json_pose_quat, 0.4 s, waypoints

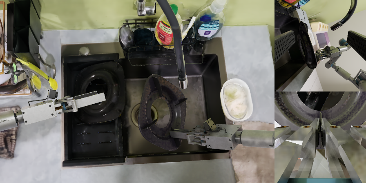R 401 -109 102, 19 73 -65, 48 -65 -59, 3. L 502 110 281, 25 -94 -21, -30 -28 91, 91. Camera 281 25 1151, 25 -2 -97, -7 -100 0
{"right": {"position": [0.401, -0.109, 0.102], "rotation": [0.374, -0.889, -0.190, -0.184], "gripper": 0.003}, "left": {"position": [0.502, 0.110, 0.281], "rotation": [0.596, 0.778, -0.045, 0.195], "gripper": 0.091}}

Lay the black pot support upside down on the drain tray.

{"right": {"position": [0.387, -0.056, 0.136], "rotation": [0.516, -0.784, -0.251, -0.236], "gripper": 0.000}, "left": {"position": [0.448, 0.127, 0.281], "rotation": [0.687, 0.724, -0.003, 0.056], "gripper": 0.093}}
